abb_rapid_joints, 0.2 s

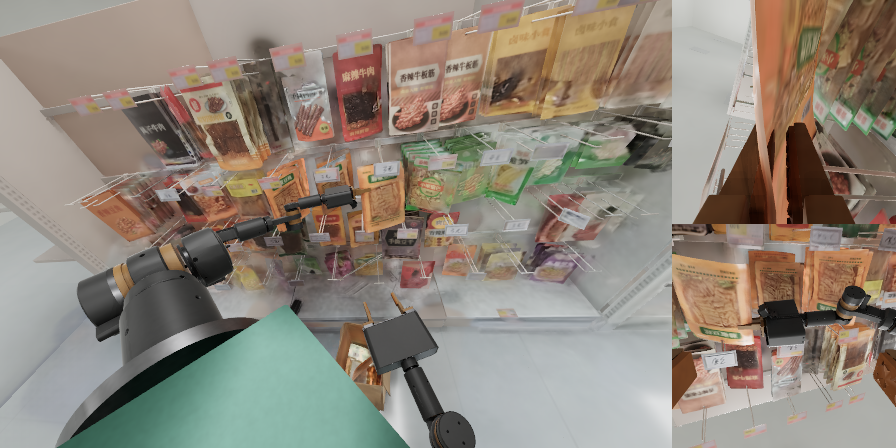R joints 111 -126 43 59 76 -9 -92, 378 270 799, 45 89 5, -89 45 -1, 72. L joints -95 -37 99 -90 14 -34 97, 632 533 927, 80 -60 3, 57 74 -34, 4. Base. Head 49 43. Camera 126 40 1356, 45 64 -62, 73 -66 -16
T_ROB_R: MoveAbsJ [110.6,-125.8,43.4,59.0,76.2,-9.2,-92.5], vmax, fine, tool0;
T_ROB_R: g_MoveTo 71.8;
T_ROB_L: MoveAbsJ [-95.2,-37.2,99.1,-90.4,14.4,-34.3,97.0], vmax, fine, tool0;
T_ROB_L: g_MoveTo 4.5;
Set_base [0.0,0.0,0.0];
Set_head [48.8,43.1];

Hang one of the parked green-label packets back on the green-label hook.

T_ROB_L: MoveAbsJ [-96.3,-37.3,99.6,-89.2,14.5,-34.0,97.2], vmax, fine, tool0;
T_ROB_L: g_MoveTo 0.0;
Set_head [48.7,43.1];
